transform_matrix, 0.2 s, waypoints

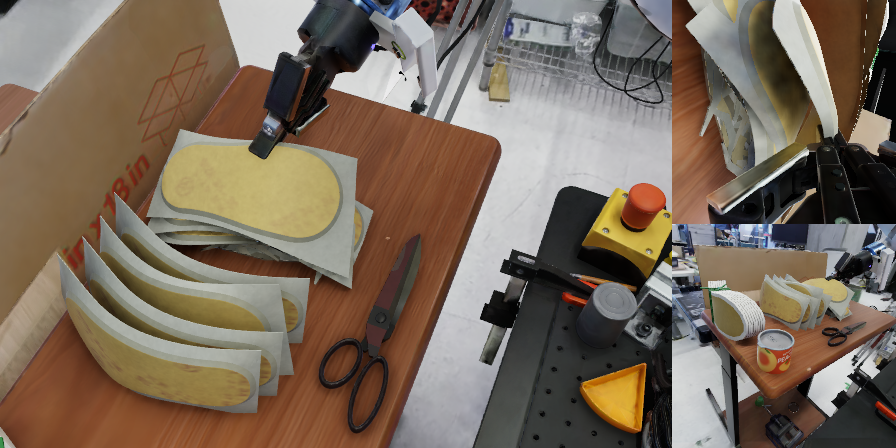R 631 -86 98, 22 87 -44, -3 45 89, 5. Camera 363 353 670, 23 -54 -81, -92 -40 0
matrix: -0.976 -0.030 0.216 0.631 0.179 0.453 0.873 -0.086 -0.124 0.891 -0.437 0.098; gripper: 0.005

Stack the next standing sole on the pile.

matrix: -0.976 -0.028 0.218 0.631 0.182 0.453 0.873 -0.085 -0.123 0.891 -0.437 0.099; gripper: 0.000
